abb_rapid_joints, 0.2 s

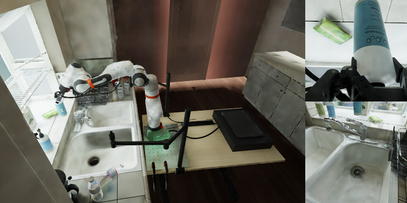R joints 10 5 -10 -99 1 141 -3, 734 6 312, 60 0 -80, -3 100 -2, 54. Camera 128 1158 1090, -8 -80 -59, -99 10 0
MoveAbsJ [10.3,4.6,-10.1,-99.0,0.9,140.6,-2.8], vmax, fine, tool0;
g_MoveTo 54.2;

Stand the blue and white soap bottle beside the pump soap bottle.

MoveAbsJ [11.8,8.2,-8.4,-91.6,1.5,138.0,-2.8], vmax, fine, tool0;
g_MoveTo 39.2;
